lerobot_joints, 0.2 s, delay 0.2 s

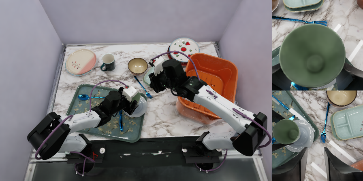R joints 41 74 67 -29 0 0, 280 -53 234, 60 54 -59, 67 -75 0, 32. L joints -44 74 24 28 5 2, 252 52 96, 61 -69 -40, -75 -66 0, 71. Camera -167 35 948, 49 0 -87, -1 -100 -1
{"right_j1.pos": 41.2, "right_j2.pos": 74.2, "right_j3.pos": 67.1, "right_j4.pos": -28.6, "right_j5.pos": 0.1, "right_j6.pos": -0.3, "right_grip.pos": 37, "left_j1.pos": -44.1, "left_j2.pos": 74.4, "left_j3.pos": 23.7, "left_j4.pos": 27.5, "left_j5.pos": 4.8, "left_j6.pos": 1.7, "left_grip.pos": 80}

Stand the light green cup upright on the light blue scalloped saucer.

{"right_j1.pos": 41.2, "right_j2.pos": 74.2, "right_j3.pos": 67.1, "right_j4.pos": -28.6, "right_j5.pos": 0.1, "right_j6.pos": -0.3, "right_grip.pos": 37, "left_j1.pos": -45.0, "left_j2.pos": 80.5, "left_j3.pos": 20.6, "left_j4.pos": 41.2, "left_j5.pos": 4.2, "left_j6.pos": 1.2, "left_grip.pos": 34}
